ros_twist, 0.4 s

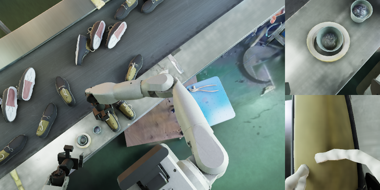R 521 -3 40, -52 -2 -86, 11 99 -9, 76. L 433 266 139, 41 -42 -81, -71 -71 0, 89. Camera 158 -1 1404, 24 -19 -95, -62 -79 0

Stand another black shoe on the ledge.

right_twist: {linear: {x: 0.001, y: 0.000, z: 0.000}, angular: {x: -0.01, y: 0.00, z: 0.00}}
right_gripper: {position: 0.041}
left_twist: {linear: {x: 0.000, y: 0.000, z: 0.000}, angular: {x: 0.00, y: 0.00, z: 0.00}}
left_gripper: {position: 0.090}
